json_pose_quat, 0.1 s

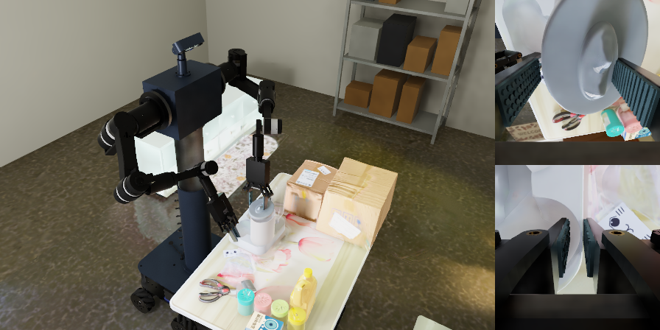R 377 -153 41, 52 1 -85, 3 -100 0, 12. L 446 -88 213, 13 -19 -97, 99 1 13, 66. Camera 1215 -1298 1400, -46 68 -56, 83 56 0
{"right": {"position": [0.377, -0.153, 0.041], "rotation": [0.003, -0.962, -0.014, -0.272], "gripper": 0.012}, "left": {"position": [0.446, -0.088, 0.213], "rotation": [0.115, 0.703, 0.701, -0.022], "gripper": 0.066}}

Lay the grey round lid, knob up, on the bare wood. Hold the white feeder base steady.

{"right": {"rotation": [0.002, -0.962, -0.014, -0.273], "gripper": 0.003}, "left": {"position": [0.433, -0.081, 0.213], "rotation": [0.115, 0.710, 0.694, -0.016], "gripper": 0.056}}
